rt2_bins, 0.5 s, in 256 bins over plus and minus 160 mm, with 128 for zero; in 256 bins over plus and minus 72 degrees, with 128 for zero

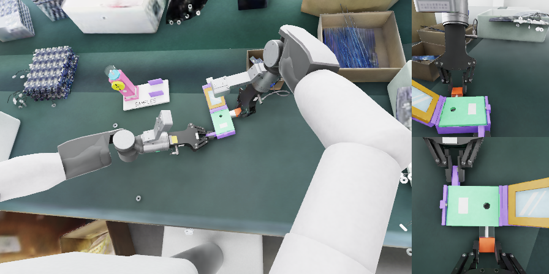R 497 -162 20, -13 41 -90, 96 28 -1, 24. L 414 -66 16, 27 -87 -41, -96 -30 1, 10. Camera 152 -204 737, 33 19 -92, 6 -98 -18

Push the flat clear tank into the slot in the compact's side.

0 124 140 128 128 129 129 215 128 128 128 128 128 128 255
